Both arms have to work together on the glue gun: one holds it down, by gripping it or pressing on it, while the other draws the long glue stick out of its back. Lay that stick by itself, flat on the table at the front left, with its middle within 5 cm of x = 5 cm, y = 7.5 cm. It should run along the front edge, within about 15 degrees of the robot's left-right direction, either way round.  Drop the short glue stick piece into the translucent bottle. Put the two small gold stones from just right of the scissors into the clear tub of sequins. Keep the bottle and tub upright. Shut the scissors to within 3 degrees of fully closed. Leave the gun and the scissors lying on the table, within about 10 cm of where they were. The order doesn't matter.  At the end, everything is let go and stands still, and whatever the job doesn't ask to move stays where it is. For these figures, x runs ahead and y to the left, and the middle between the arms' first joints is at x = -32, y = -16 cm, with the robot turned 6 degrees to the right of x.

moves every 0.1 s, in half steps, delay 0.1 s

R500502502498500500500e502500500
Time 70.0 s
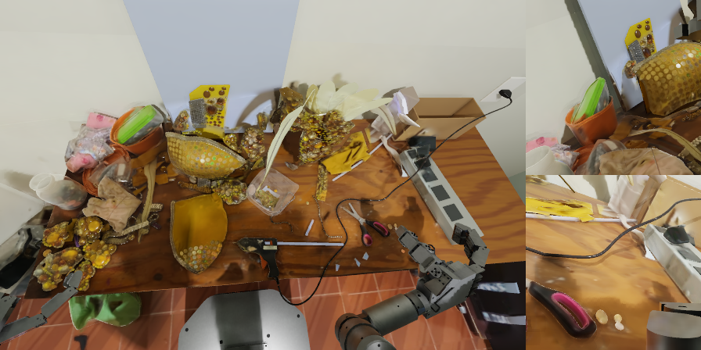C563 R614631277492537592404473503124e603630183 L400626256491536593600501509129e371614178

R498506510492496498500e505502505
R497516516484492497500e511502506
R493526523476490497500e516502512
R490532527471486494500e519502514
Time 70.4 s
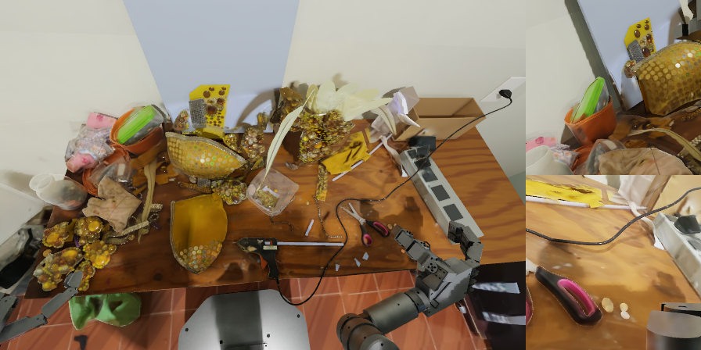C563 R613636279489549587403475502124e605630184 L400626256491536593600501509129e371614178

R488534528465482492500e525502516
R485538530461478490500e527502516
R483538529460476487500e529502519
R482536527458472485500e532502521
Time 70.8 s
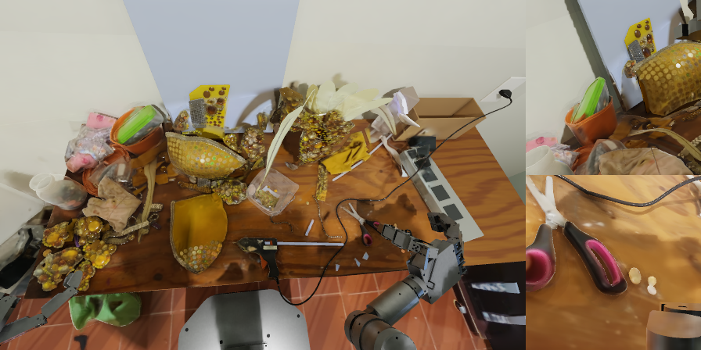C563 R610645284482573566402482494124e610630187 L400626256491536593600501509129e371614178

R478532524459470483500e534500522
R477530520459468481500e532500523
R480524518462466477500e532498521
R480516516464466476500e532498521
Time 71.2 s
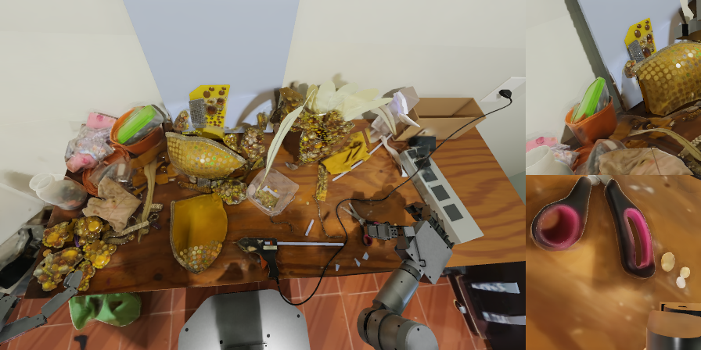C563 R606652288483592535403492475124e616630191 L400626256491536593600501509129e371614178

R481510514468466477500e532496523
R481506514472466478500e532496521
R483502511476468476500e528496521
R486498509482470478500e525496518
